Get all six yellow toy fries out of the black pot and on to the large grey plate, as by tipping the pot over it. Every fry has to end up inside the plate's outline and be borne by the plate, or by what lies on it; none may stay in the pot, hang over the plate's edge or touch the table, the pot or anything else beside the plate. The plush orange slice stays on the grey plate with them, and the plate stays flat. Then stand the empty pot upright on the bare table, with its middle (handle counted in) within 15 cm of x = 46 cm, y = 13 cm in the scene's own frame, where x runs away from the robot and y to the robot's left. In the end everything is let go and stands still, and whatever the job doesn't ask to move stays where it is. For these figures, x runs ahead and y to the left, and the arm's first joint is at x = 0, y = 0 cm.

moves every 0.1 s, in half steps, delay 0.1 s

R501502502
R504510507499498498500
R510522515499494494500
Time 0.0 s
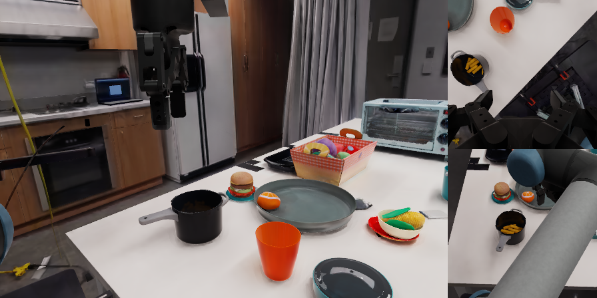C516 R480518342497600499494499400085

R516538525499490489500
R518556538500486487500
R519574549498482483500
R518588558498478479500
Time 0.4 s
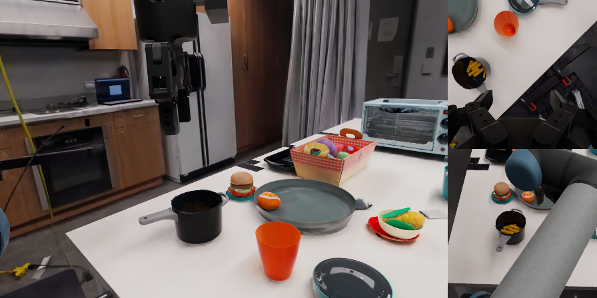C516 R482521345502600499497499400085

R514598568498474476500
R507608576499472473500
R497612583500470470500
R486616587502468470500
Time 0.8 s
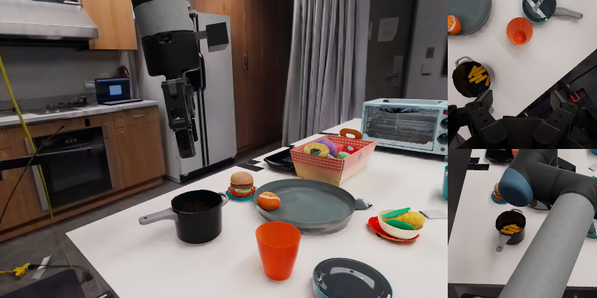C516 R484531353512599499507498400085

R471616589502468467500
R455616586504466466500
R442612582507466467500
R431606574509466466500
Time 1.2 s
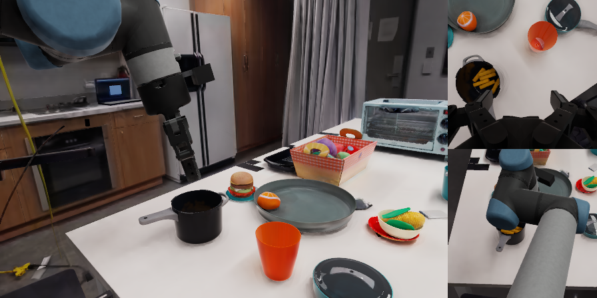C516 R482545364526596503520498402085

R419596564511468467500
R410588553512470468500
R405578543513470470500
R403568530513472473500
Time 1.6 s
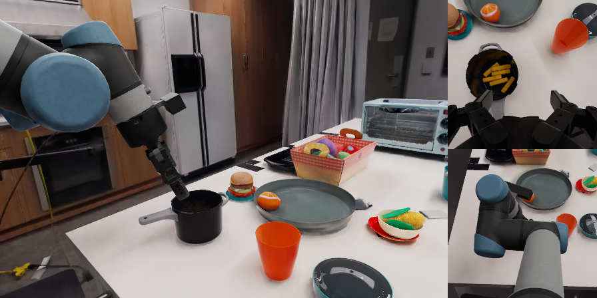C516 R474556373539591512533498406085

R404556520513474474500
R408546511513478477500
R417538502512480480500
R428530498509484484500
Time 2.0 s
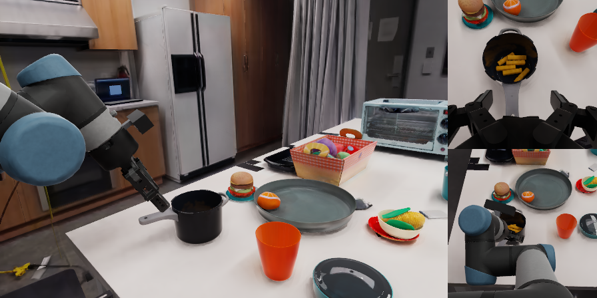C516 R463563377547585522543499410085

R440524494507486487500
R455518493505490493500
R469514494503494496500
R481510494
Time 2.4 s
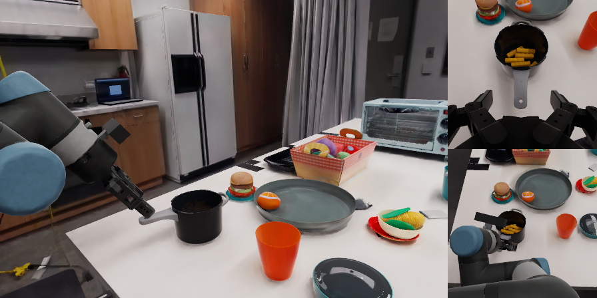C516 R456565377551581528549500413085

R490508494
R493508495
R494508494
R495506496
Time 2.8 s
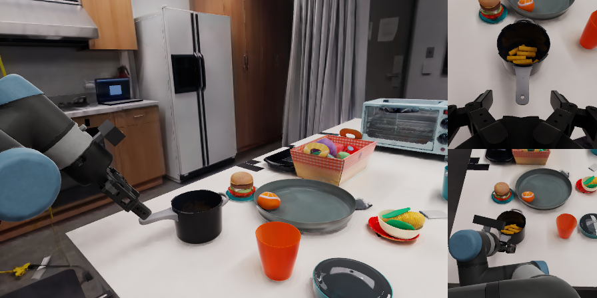C516 R454565377551581529550500413085

R498504496
hold
hold
hold
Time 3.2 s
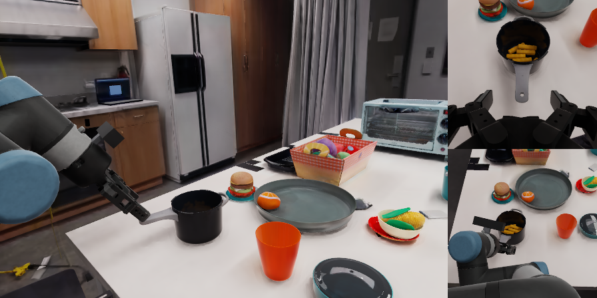C516 R454566376551581529550500413085

hold
R506508503500500500487
R510516506502502499487
R515524510502502499474
R518530513502504499474
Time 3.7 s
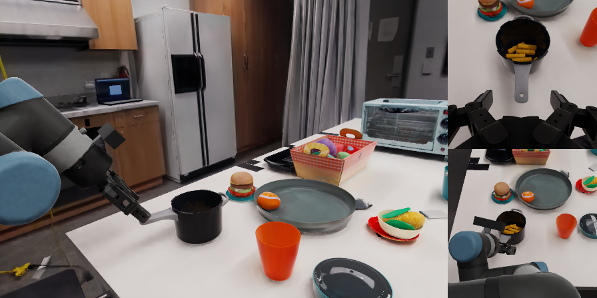C516 R454567376551581529549500413079

R518532513500504500473
R518532513500504500475
R518530513500502500478
R520526512502502499479
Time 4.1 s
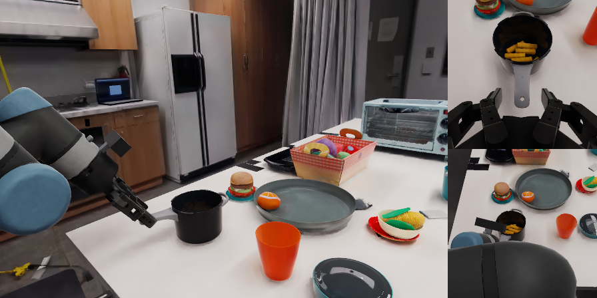C516 R456571377551581528548500412053

R517520511502500499486
R516516509502500499488
R512510509502500499491
R508508507500500500493
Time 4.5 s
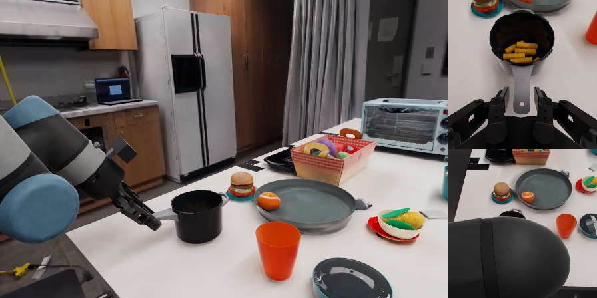C516 R458574378551581528548500412036

R506504506500500500466
R506502506500500500466
R505500504502500499469
R505498504502500499470
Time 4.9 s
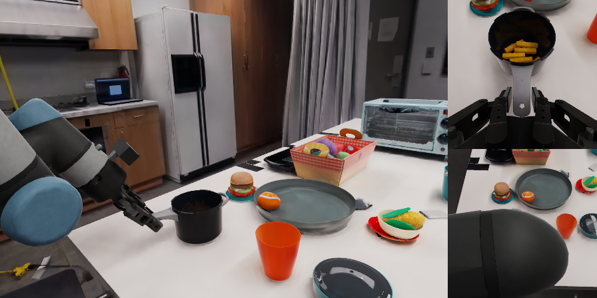C516 R459575379551581528548500412026

R505496504502500499478
R502496504502500499478
R502486504502500499478
R502474504
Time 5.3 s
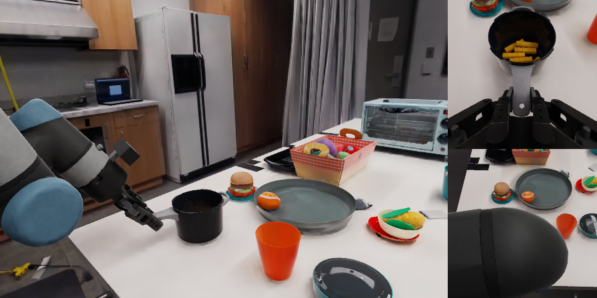C516 R459575379551581528548500412022

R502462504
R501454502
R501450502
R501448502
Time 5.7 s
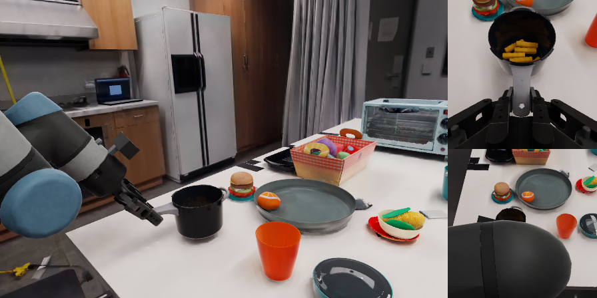C516 R459572379551581528548500412022

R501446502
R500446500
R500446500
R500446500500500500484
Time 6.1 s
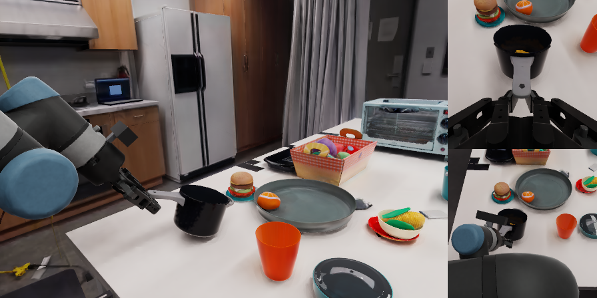C516 R459566379552581528548500412013

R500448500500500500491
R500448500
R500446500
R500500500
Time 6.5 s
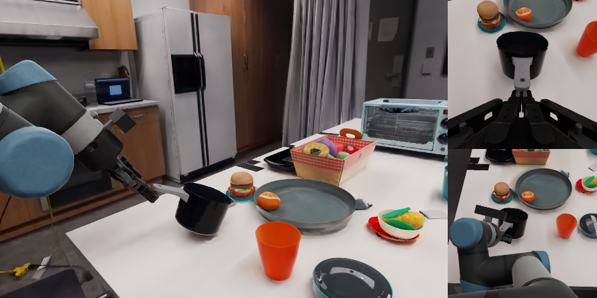C516 R459560379551581528548500412001

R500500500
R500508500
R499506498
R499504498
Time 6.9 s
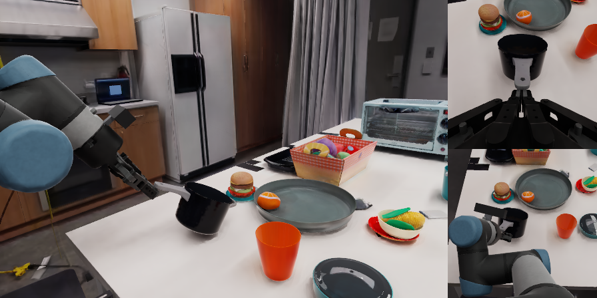C516 R459559379552581528548500412001

R499504498
R499504498
R490512494
R483520489
R483520489
R477524487
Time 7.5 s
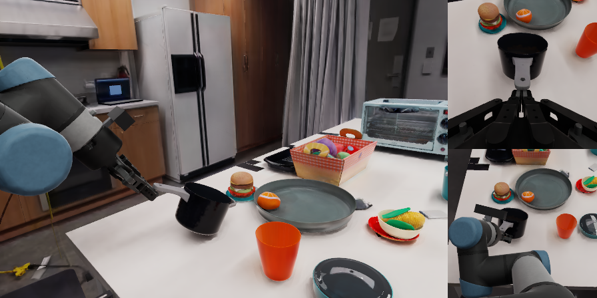C516 R459560379552581528548500412001

R477528487
R474532487
R474536487
R474536487
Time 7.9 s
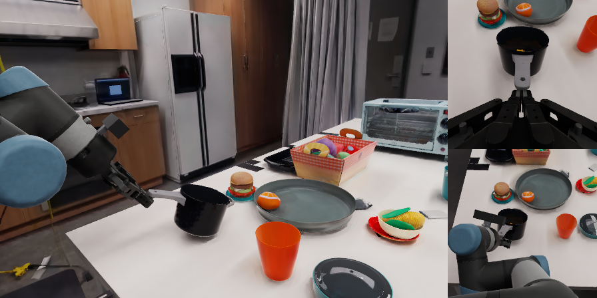C516 R456563377551581528548500412001

R474536487
R478528489
R481528490
R484526491
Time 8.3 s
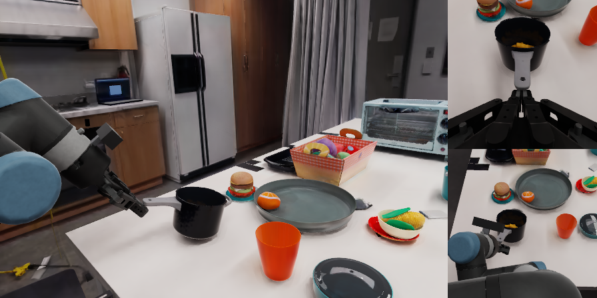C516 R453567376551581528548500412001

R485526492
R486524492
R487520493
R488518495
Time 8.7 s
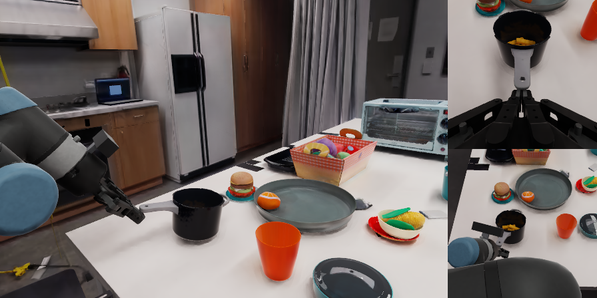C516 R452570375551581528548500412001

R490518494
R490516494
R491516496
R493514495
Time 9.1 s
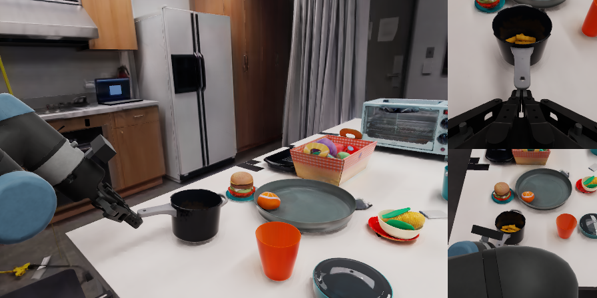C516 R450572375551581528548500412001

R494514497
R494512497
R494512497
R494510497
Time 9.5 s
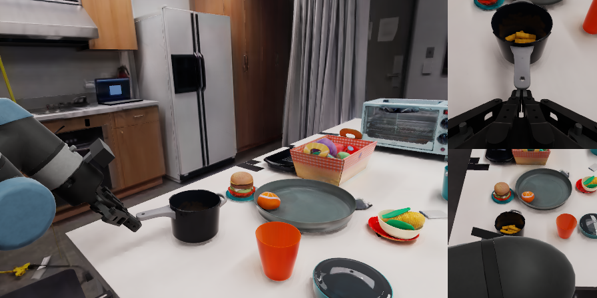C516 R450574374551581528548500412001

R494510497
R496508497
R496508497
R496508497
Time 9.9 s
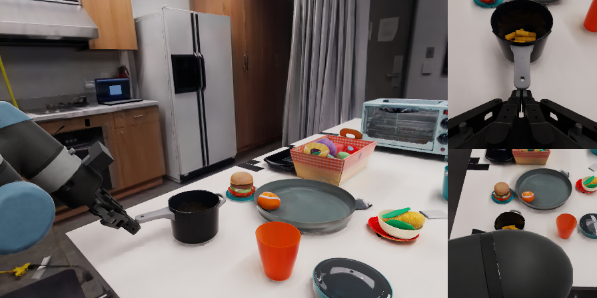C516 R449575374551581528548500412001

R496508497
R496506497
R496506497
R496506497
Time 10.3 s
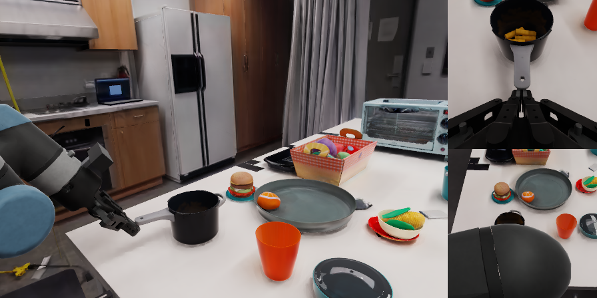C516 R449576374551581528548500412001

R496508497
R496508497
R496508497
R497506499500500500540
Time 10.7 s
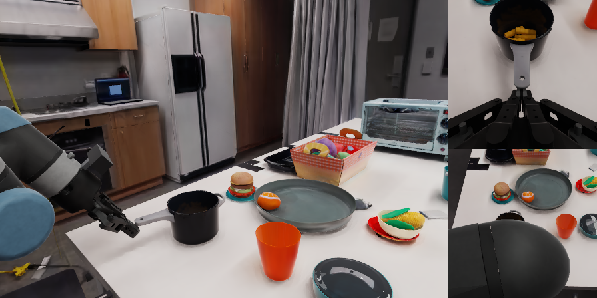C516 R449577373551581528548500412001

R497504499500500500540
R497502499500500500540
R497500499500500500540
R499500498500500500540
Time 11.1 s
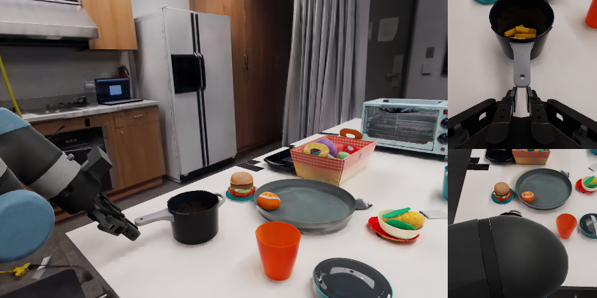C516 R449577373551581528548500412015

R500500500500500500526
R500500500500500500514
R500498500500500500514
hold
